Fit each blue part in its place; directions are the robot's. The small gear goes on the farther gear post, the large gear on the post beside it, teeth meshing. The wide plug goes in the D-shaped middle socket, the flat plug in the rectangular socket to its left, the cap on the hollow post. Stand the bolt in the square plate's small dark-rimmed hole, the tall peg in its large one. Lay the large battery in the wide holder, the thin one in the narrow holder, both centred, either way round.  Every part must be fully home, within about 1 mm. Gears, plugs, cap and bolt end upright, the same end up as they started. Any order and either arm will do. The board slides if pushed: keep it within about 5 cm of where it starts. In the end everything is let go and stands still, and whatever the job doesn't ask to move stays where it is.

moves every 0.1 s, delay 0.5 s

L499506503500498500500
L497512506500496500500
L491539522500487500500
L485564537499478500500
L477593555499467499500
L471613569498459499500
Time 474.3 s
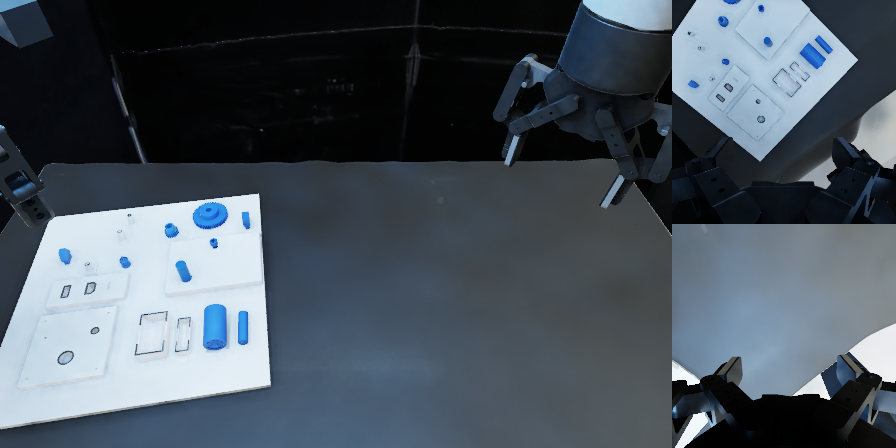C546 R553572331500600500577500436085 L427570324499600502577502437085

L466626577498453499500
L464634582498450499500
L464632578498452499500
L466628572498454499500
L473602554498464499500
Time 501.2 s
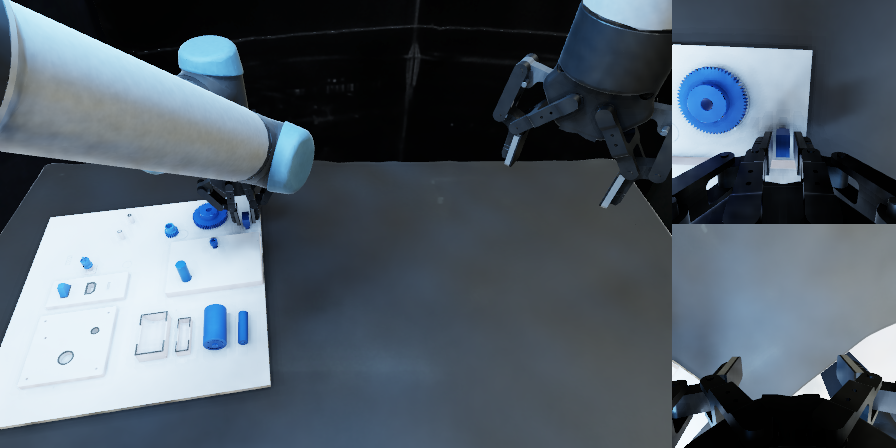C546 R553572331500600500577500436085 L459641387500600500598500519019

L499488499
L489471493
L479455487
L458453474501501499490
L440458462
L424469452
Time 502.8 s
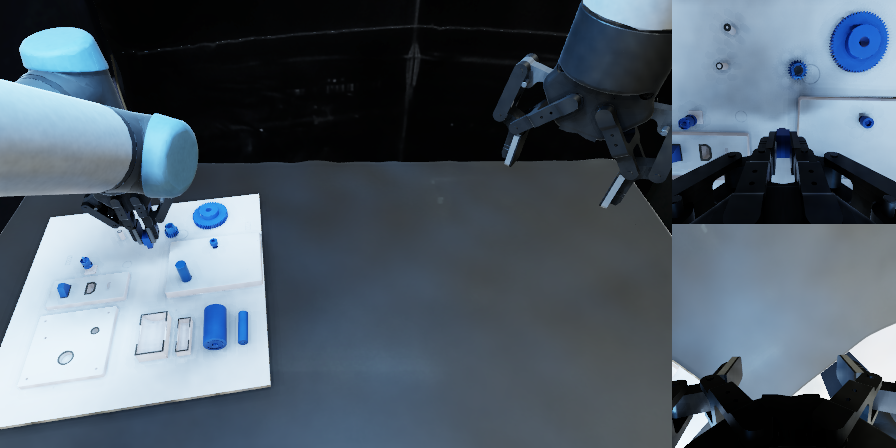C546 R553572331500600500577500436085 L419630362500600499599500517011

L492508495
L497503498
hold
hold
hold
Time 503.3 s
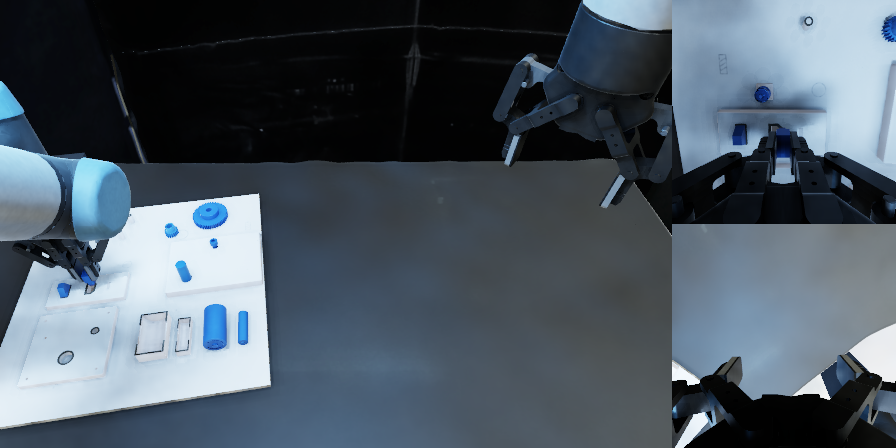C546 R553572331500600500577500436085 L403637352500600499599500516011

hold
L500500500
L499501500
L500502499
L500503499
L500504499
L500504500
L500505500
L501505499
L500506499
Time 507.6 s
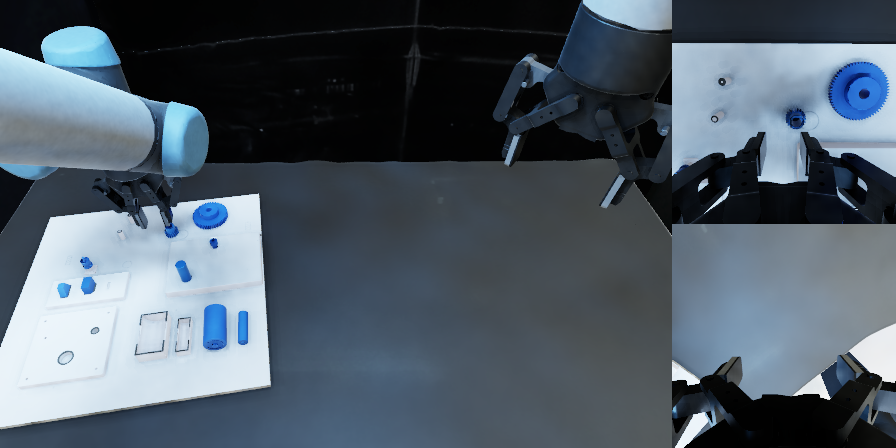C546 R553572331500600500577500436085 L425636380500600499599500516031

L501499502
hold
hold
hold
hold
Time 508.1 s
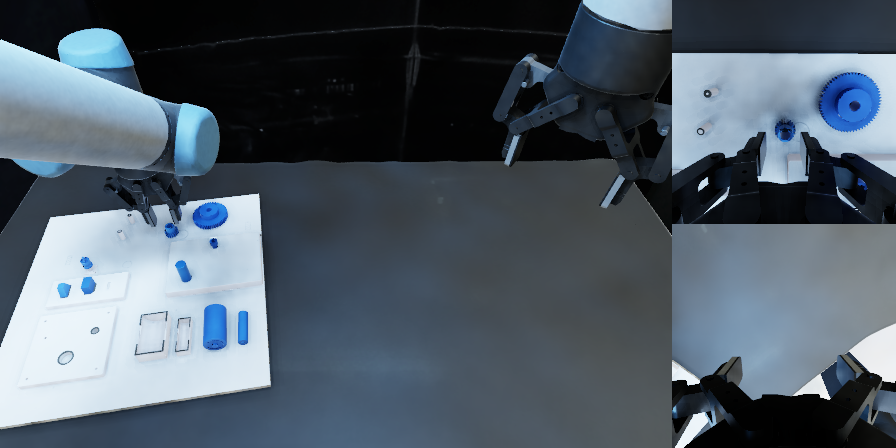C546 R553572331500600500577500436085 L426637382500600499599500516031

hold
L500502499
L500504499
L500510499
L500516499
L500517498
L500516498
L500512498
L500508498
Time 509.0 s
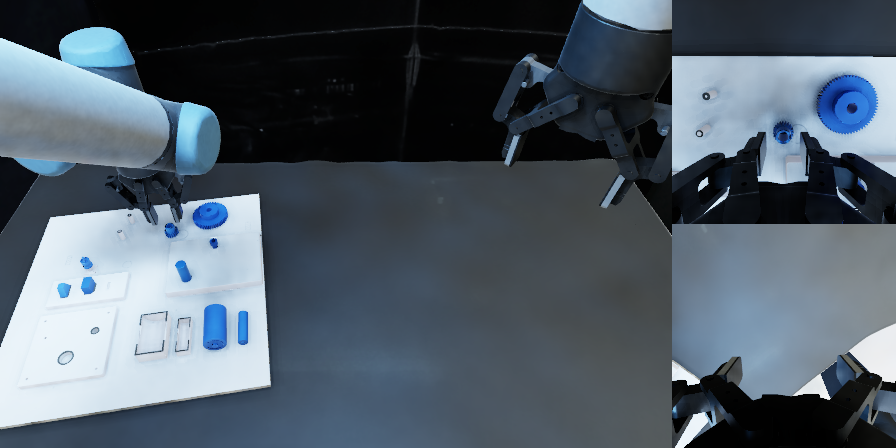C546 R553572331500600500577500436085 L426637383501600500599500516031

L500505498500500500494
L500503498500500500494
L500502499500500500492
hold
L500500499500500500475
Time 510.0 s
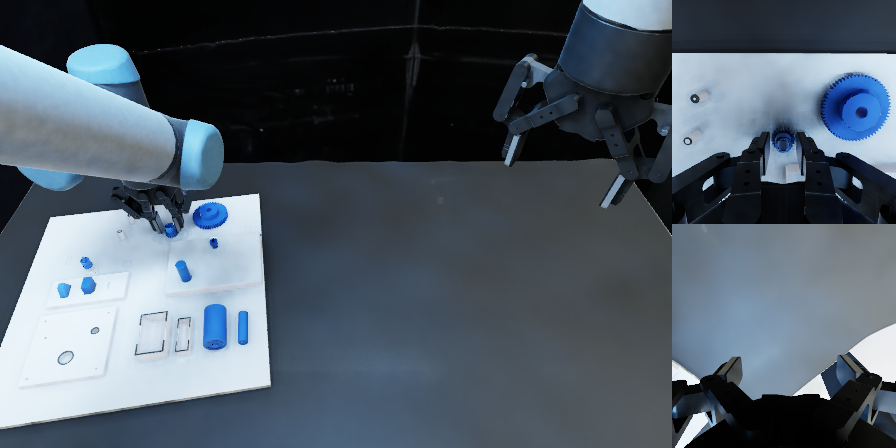C546 R553572331500600500577500436085 L426642382501600500599499516023

L497492501500500500486
L495486502
L482476506
L469467511
L455471516
L444477520
L446486519
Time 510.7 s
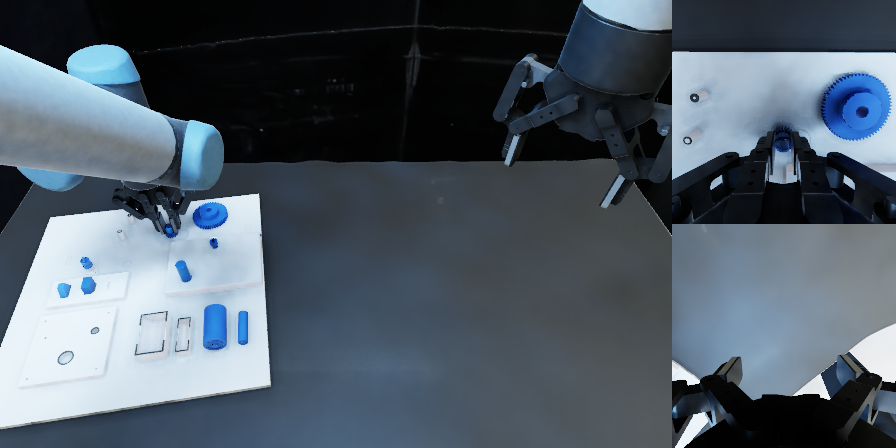C546 R553572331500600500577500436085 L426642382500600499599500516014

L452494517
L465502512
L477508508
L486508504
L492506503
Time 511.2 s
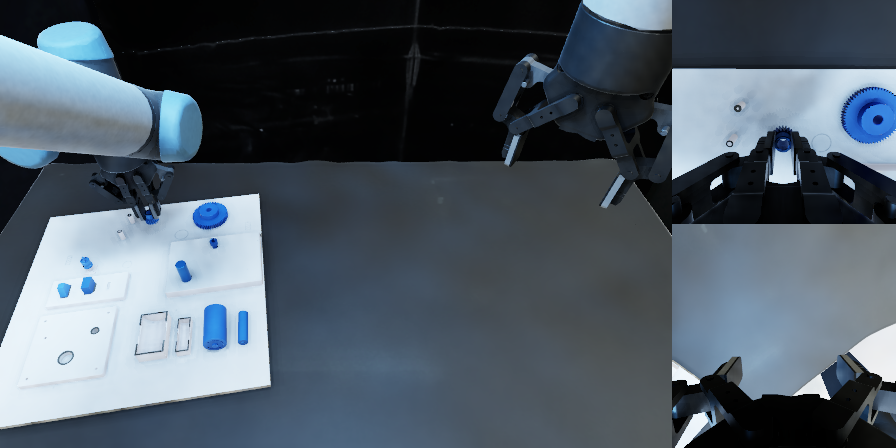C546 R553572331500600500577500436085 L415635386500600499599500516014

L496504502
L497502502
L498501502
L498501501
L498501501
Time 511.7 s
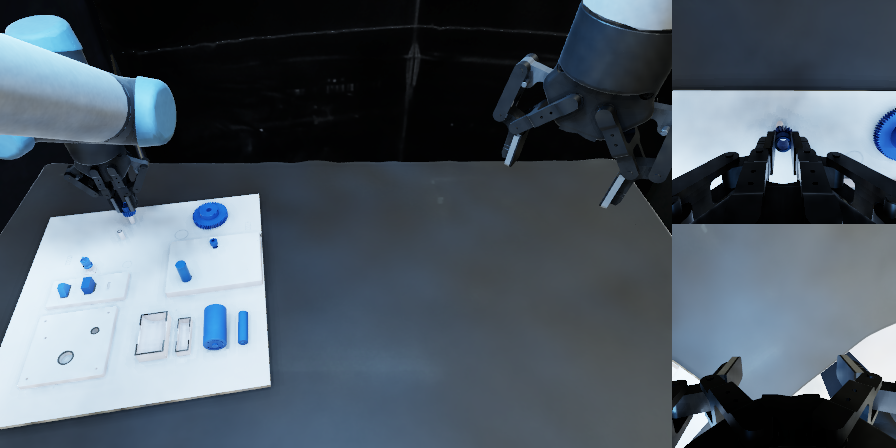C546 R553572331500600500577500436085 L407636389501600500599500516014

hold
hold
hold
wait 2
L501501500
L500502500
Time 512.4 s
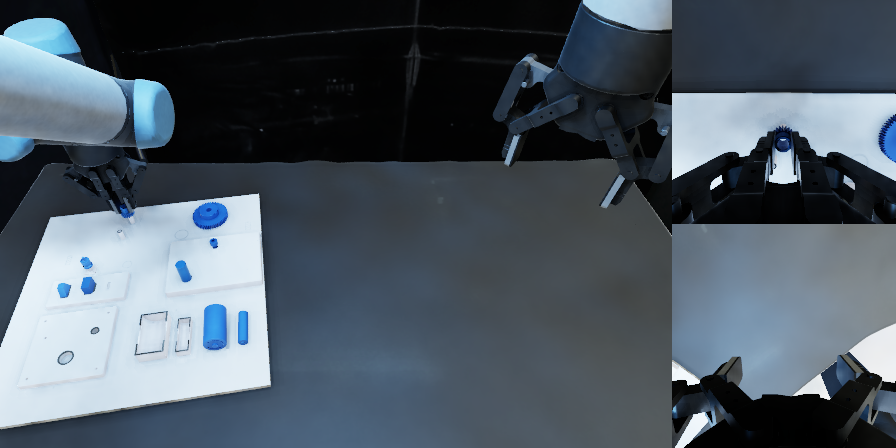C546 R553572331500600500577500436085 L407636389501600500599499516014

L501503499
L501504499
L501505499
L500505499
L501506499
L501507498
L501507498
L501508498
L501508498
L501509498
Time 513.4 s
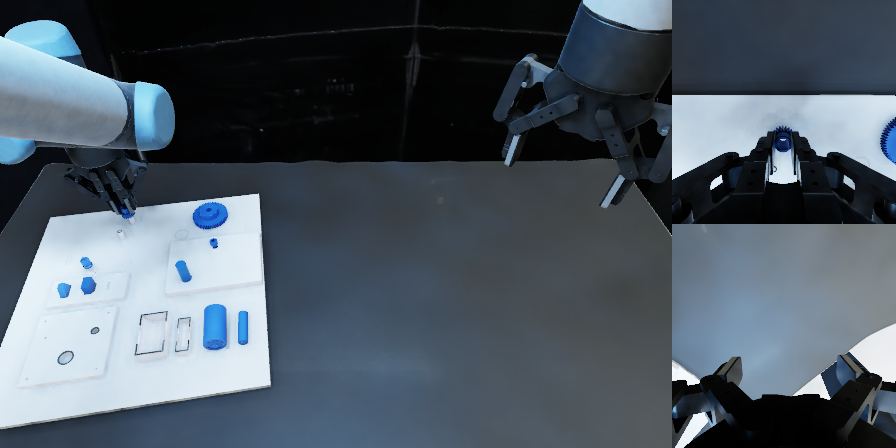C546 R553572331500600500577500436085 L406637389501600500599499516014

L501509498
L501509498
L501508499
L501507500
L501506500499500500514
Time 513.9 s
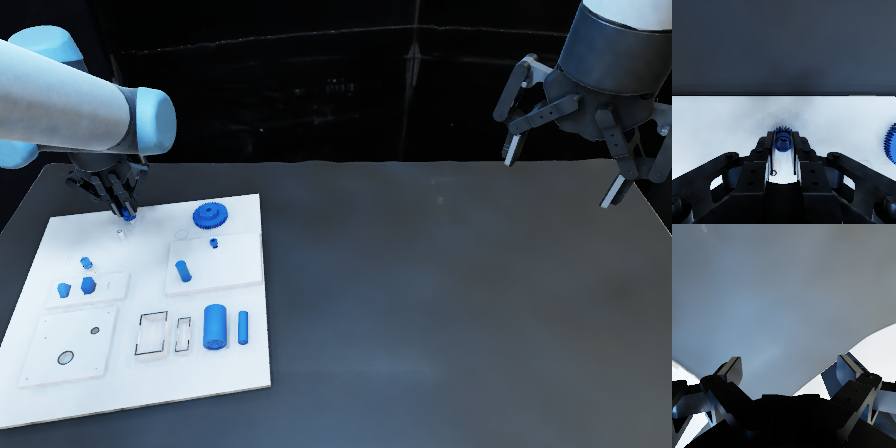C546 R553572331500600500577500436085 L406639389501600500599499516014

L501504499499500500514
L501503499499500500514
L501501499500500500514
L501501499500500500506
hold
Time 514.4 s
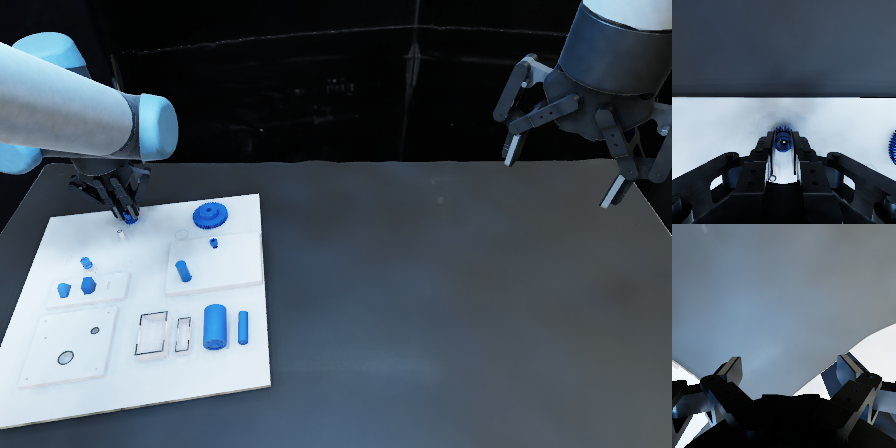C546 R553572331500600500577500436085 L406641389501600500599499516014

hold
hold
L500493500
L500486500
L500481500
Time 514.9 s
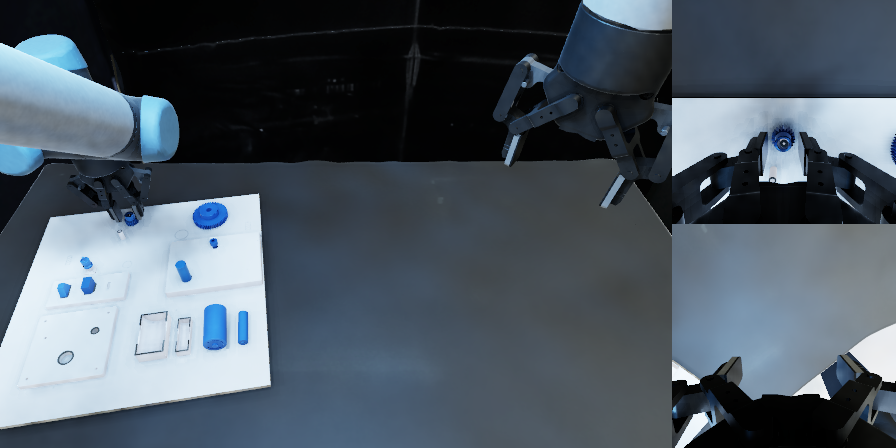C546 R553572331500600500577500436085 L407642389501600500599499516028

L500477501
L504479502
L507483503
L526487505501500500520
L543490507501500500520
L565492509501500500520
L581492511501500500519
L586493511501500500506
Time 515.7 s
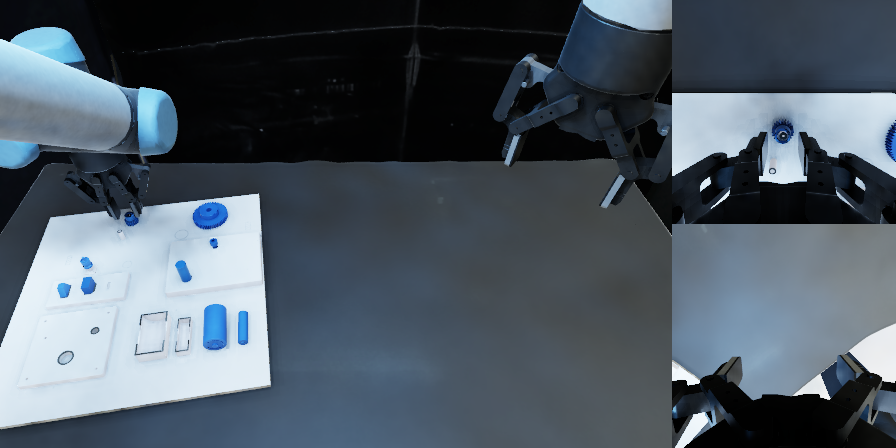C546 R553572331500600500577500436085 L407638389500600499599500516028

L585493511
L568496509
L550500507
L531501504
L517501503
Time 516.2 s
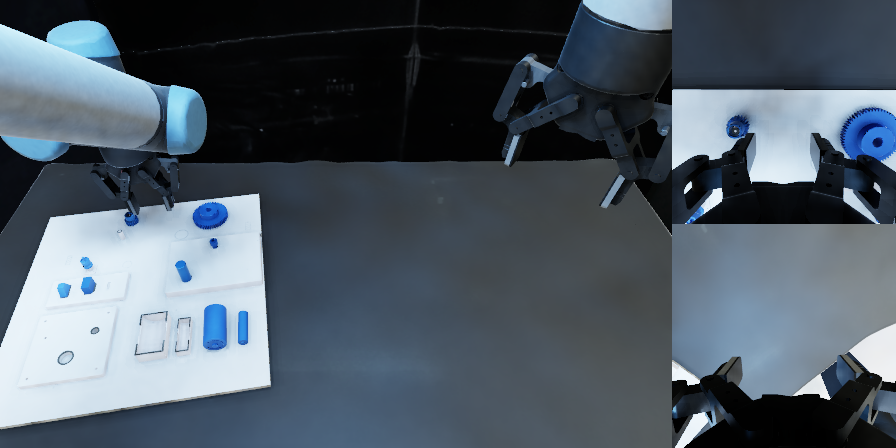C546 R553572331500600500577500436085 L424638390500600499599500516048

L509500502
L504500502
L502499502
L501499502
hold
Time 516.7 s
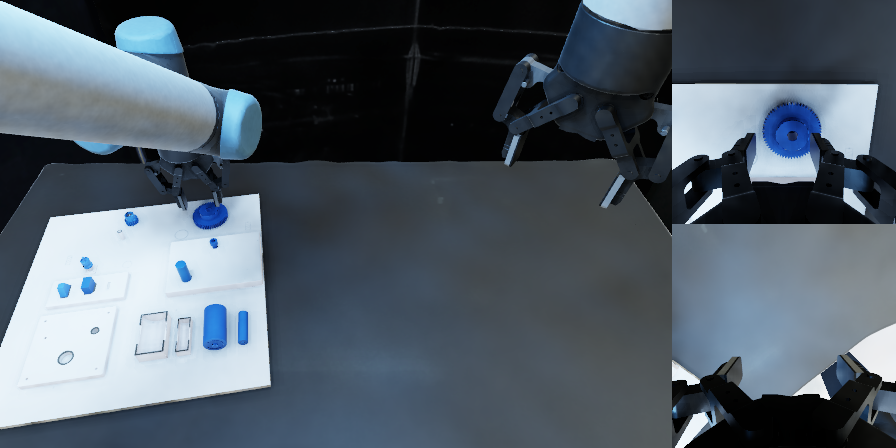C546 R553572331500600500577500436085 L441637392500600499599500516048

hold
hold
hold
hold
hold
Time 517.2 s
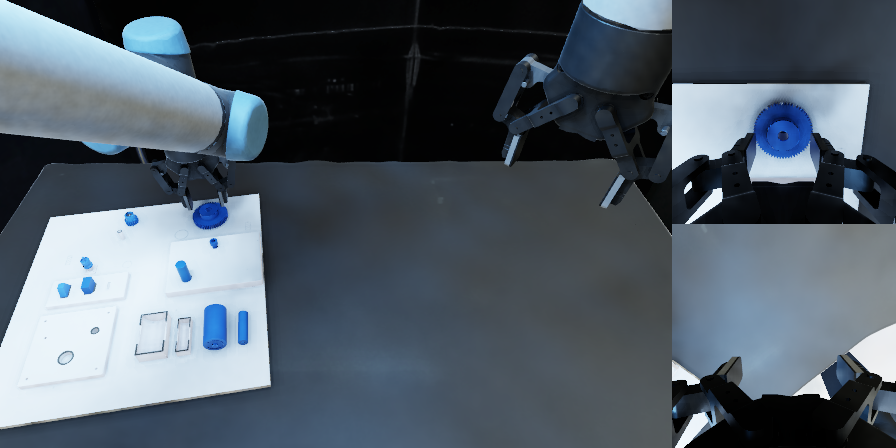C546 R553572331500600500577500436085 L442637392500600500599500516048

L499502499
L499504499
L499510499
L499515499
L499516499
L499514499
L499510499
L499507499
L499504499500500500494
L499503498500500500494
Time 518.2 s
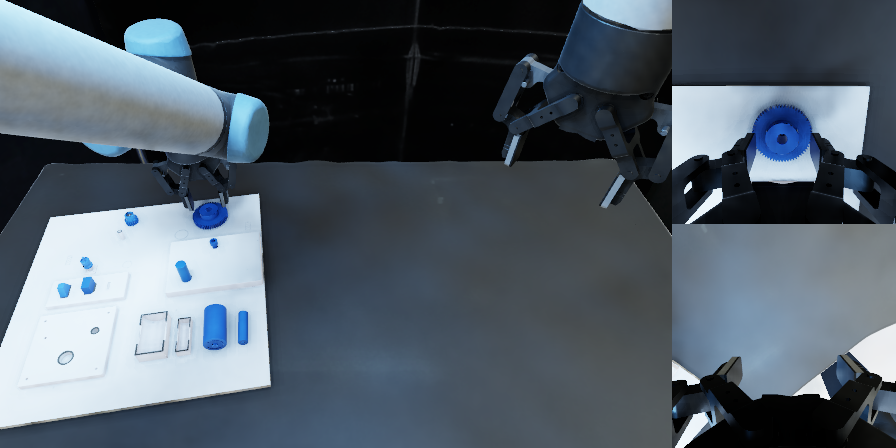C546 R553572331500600500577500436085 L442639393501600500599500516048

L499502498500500500492
hold
L499500499500500500460
L500500500500500500460
L500499500500500500460
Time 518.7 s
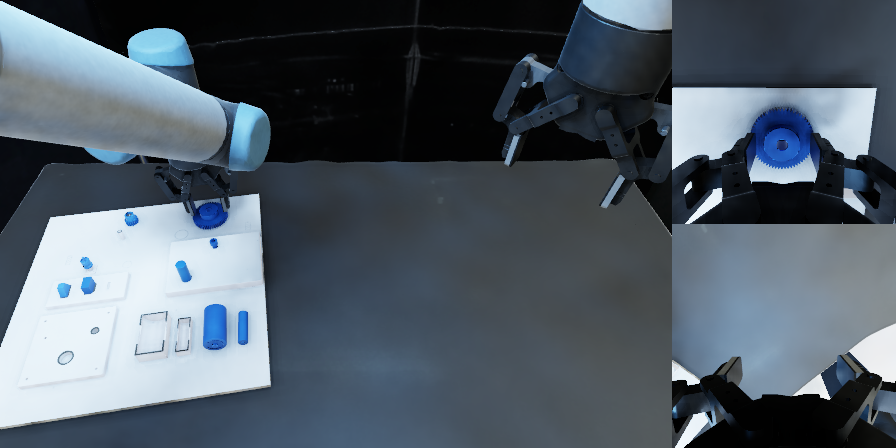C546 R553572331500600500577500436085 L442641393501600500599499516048

L500499501500500500461
L500498500500500500469
L500498500500500500469
L500498500500500500469
hold
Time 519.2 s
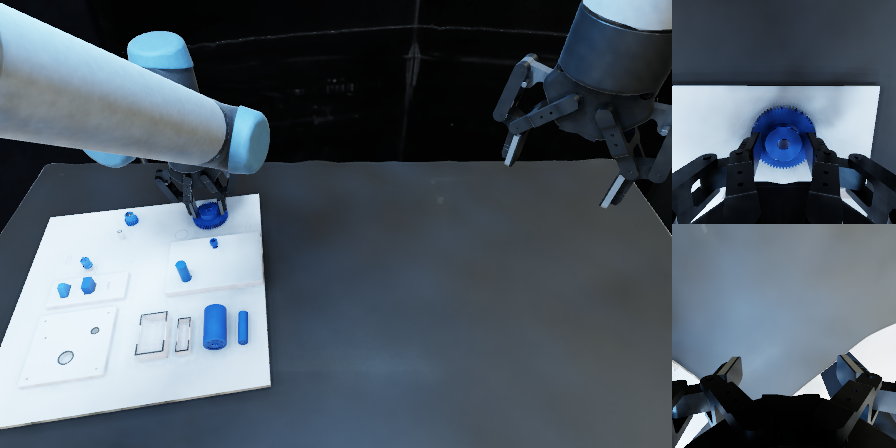C546 R553572331500600500577500436085 L442642392501600500599500516031

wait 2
L500492500
L499485500
L488472496
L477458493
L454460484
L434466477501501500490
L418477470
L408485466
L417497469
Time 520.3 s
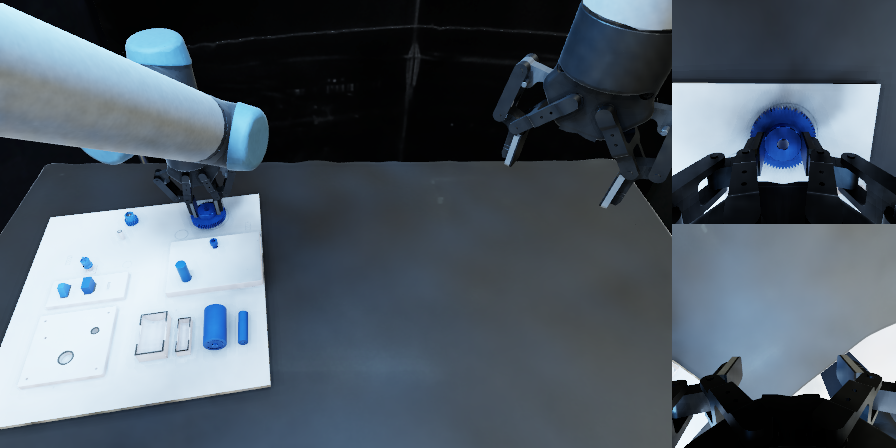C546 R553572331500600500577500436085 L440639391500600499599500516031

L428506473501501500490
L450510481
L468511488
L482507494
L491504498
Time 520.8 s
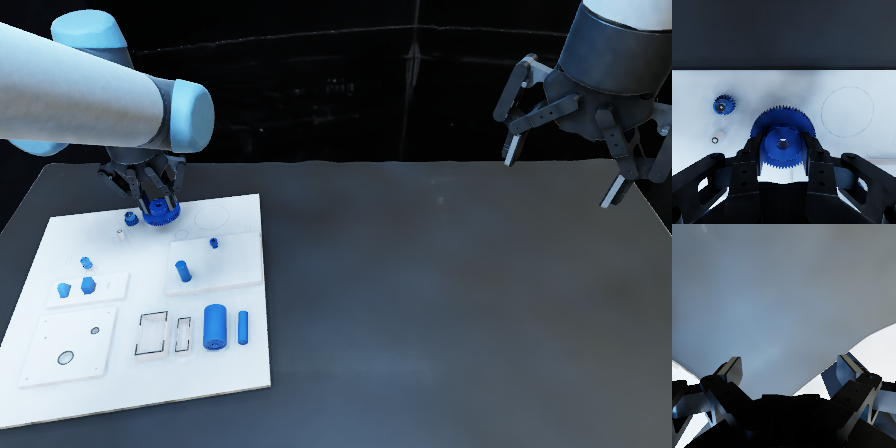C546 R553572331500600500577500436085 L418633384500600499599500515031

L496503499
L498501500
hold
hold
hold
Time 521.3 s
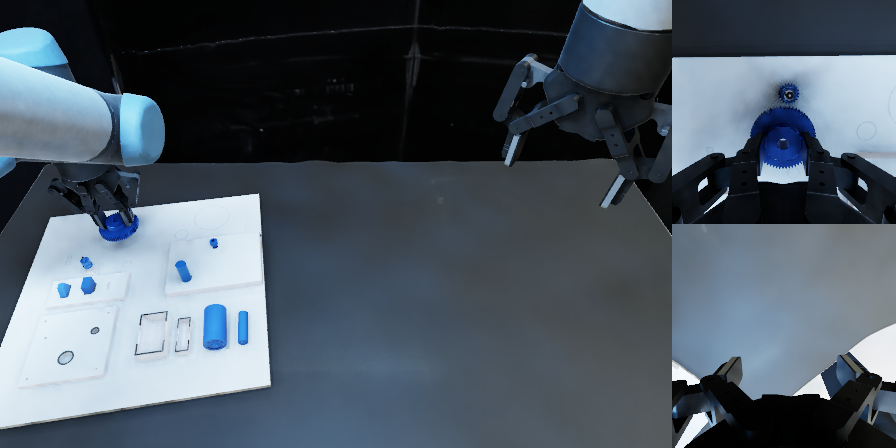C546 R553572331500600500577500436085 L406636379500600499599500514031

L500501500
L500502500
L500504499
L501504499
L501505499
L500505500
L501505500
L501506500
L501506500
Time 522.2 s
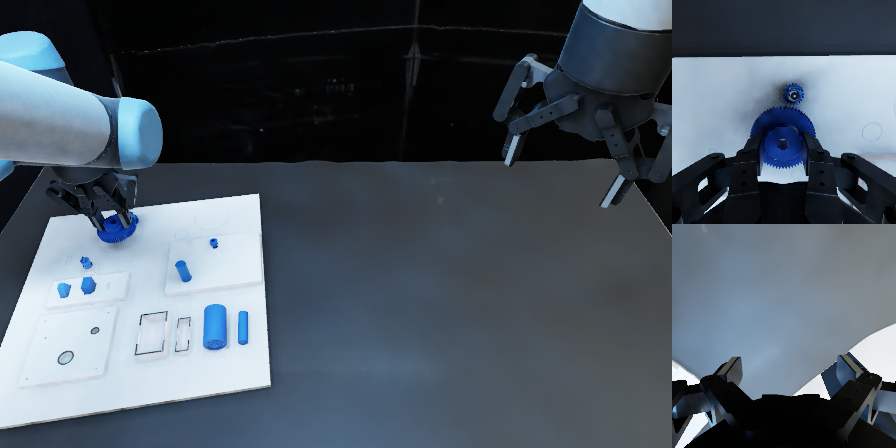C546 R553572331500600500577500436085 L405636379500600500599500514031

L500506500
L501506500
L501506499
L501506499
L500506500
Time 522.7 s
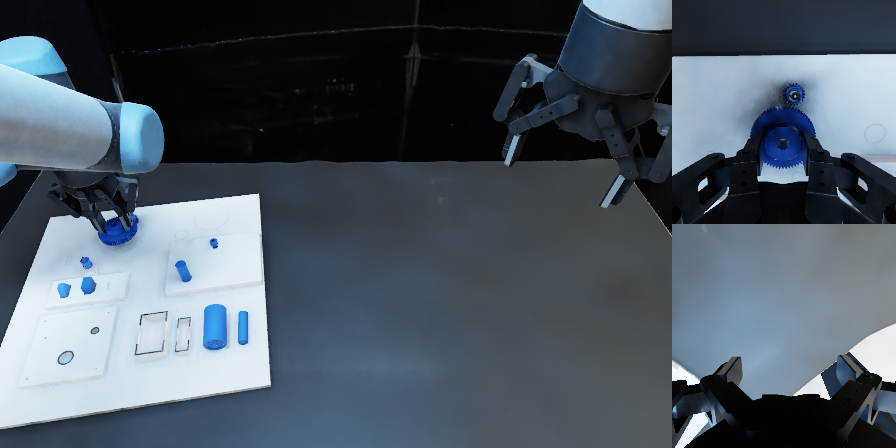C546 R553572331500600500577500436085 L405638379500600500599500514031

L500506499
L501507499
L501506500
L500506500
L500504500500500500514
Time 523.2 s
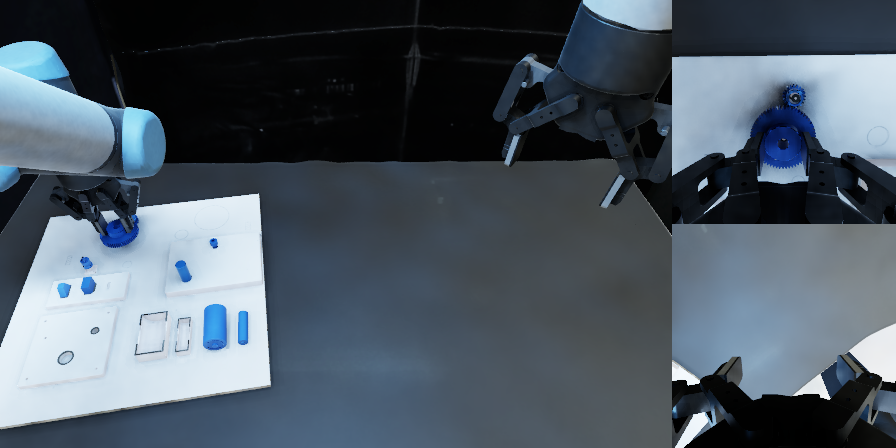C546 R553572331500600500577500436085 L405639379500600500599500514031

L500503500500500500513
L501502500500500500513
L501501500500500500513
L501501500500500500508
hold
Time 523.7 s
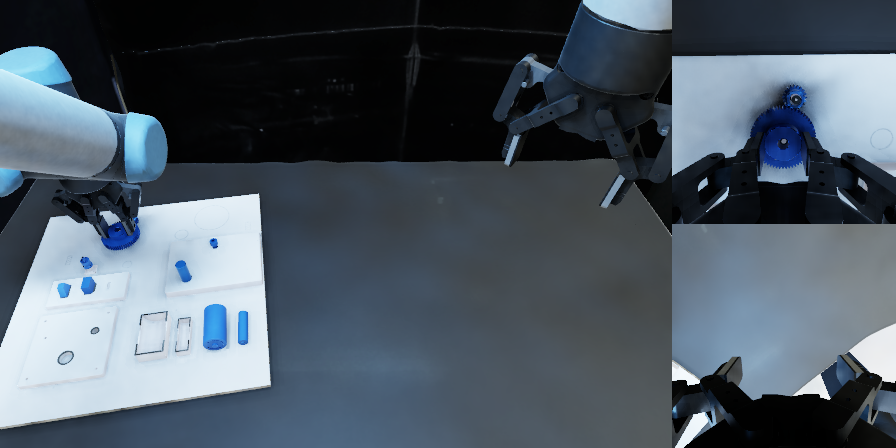C546 R553572331500600500577500436085 L405641379500600500599500514031

hold
hold
L500493500
L500486500
L501476500
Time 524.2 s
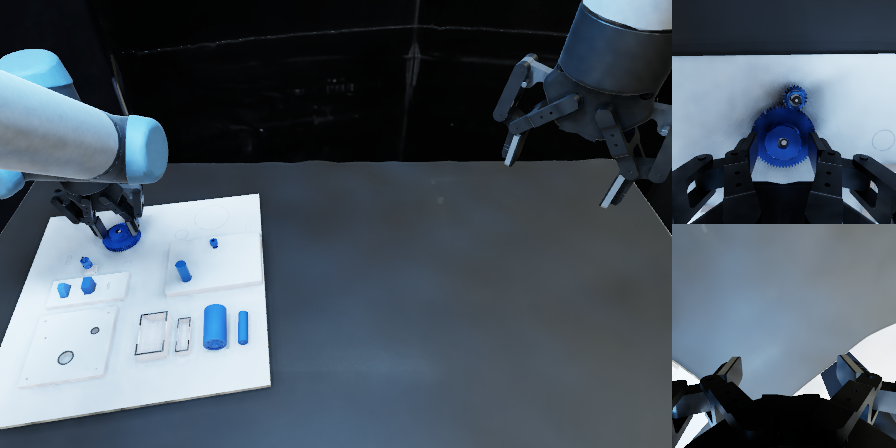C546 R553572331500600500577500436085 L405642379500600500599500514044

L501465501
L512468500500500500484
L523474499501500500484
L547482495501500500484
L567487492
L585491488
L596492485501499500500
L596493485
